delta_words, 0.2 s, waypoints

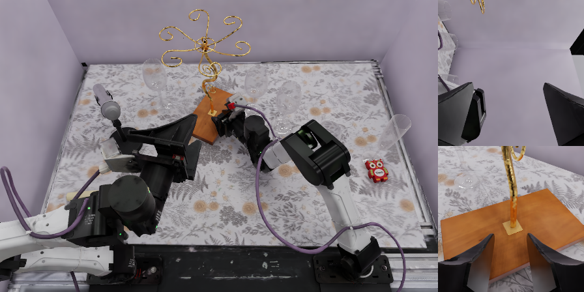R -22 875 649, -61 4 79, 79 0 61, 41. L -67 517 341, 22 -1 98, -2 -100 -1, 90. Camera 934, -2 86 52, 100 3 0

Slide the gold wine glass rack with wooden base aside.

R left 21 down 7 away 29 tipaway 1 cw 1 close 1 L right 0 tipaway 0
